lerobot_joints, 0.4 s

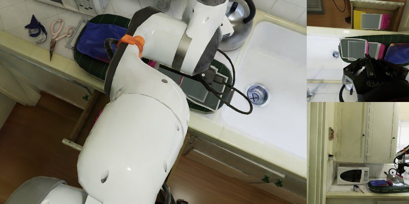R joints 5 2 -20 -124 2 126 -3, 523 -139 209, -1 2 -100, 25 97 2, 4. Camera 171 -82 997, 28 3 -96, 12 -99 0
{"j1.pos": 4.5, "j2.pos": 2.2, "j3.pos": -20.0, "j4.pos": -123.7, "j5.pos": 2.3, "j6.pos": 125.9, "j7.pos": -2.9, "grip.pos": 4}

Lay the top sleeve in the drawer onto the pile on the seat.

{"j1.pos": 6.9, "j2.pos": 8.0, "j3.pos": -17.8, "j4.pos": -123.7, "j5.pos": 3.5, "j6.pos": 132.1, "j7.pos": 2.4, "grip.pos": 0}
